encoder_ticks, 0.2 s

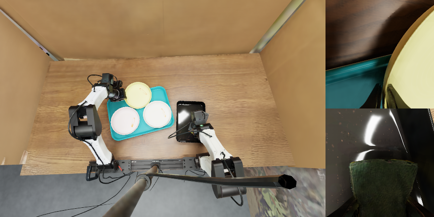R joints 7 71 26 -31 11 30, 215 -259 22, 28 -16 -95, -41 -91 4, 42. L joints 1 120 81 -40 18 -9, 428 206 33, 19 -31 -93, 8 -94 33, 3. Camera 23 -49 940, 33 0 -94, -3 -100 -2
2129,2858,2339,1697,2170,2394,42,2065,3410,2974,1588,2249,1950,3

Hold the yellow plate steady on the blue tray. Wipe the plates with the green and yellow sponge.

2130,2799,2411,1601,2169,2395,29,2065,3408,2975,1585,2237,1949,0
